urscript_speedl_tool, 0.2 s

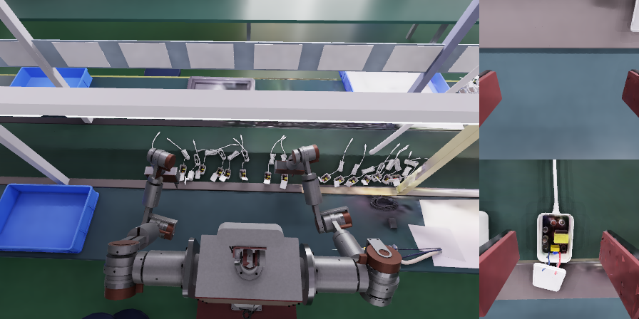R 232 1323 676, 1 98 21, 100 0 -7, 56. L -396 1306 607, -1 100 -2, 100 1 -3, 84. Camera 1393, -1 86 50, 100 2 0

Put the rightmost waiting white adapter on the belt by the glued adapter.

speedl(in_tool([-0.010, -0.002, 0.122, -0.03, 0.00, 0.15]), a=5) # right
rq_move(97) # right
speedl(in_tool([0.000, 0.000, 0.000, 0.00, 0.00, 0.00]), a=5) # left
rq_move(0) # left
